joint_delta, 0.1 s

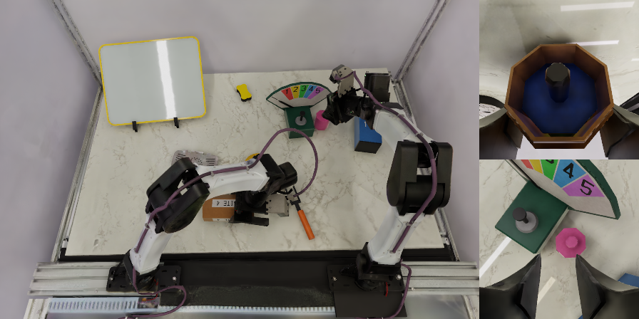R joints -4 107 77 -12 -32 -28, 487 -248 127, 65 51 -56, 63 -78 2, 38. L joints -60 121 87 -68 -8 32, 196 53 34, 1 25 -97, -100 3 0, 74. Camera -165 11 963, 50 3 -87, 0 -100 -3

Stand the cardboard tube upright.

R500500500500500500501 L525421465530550459459
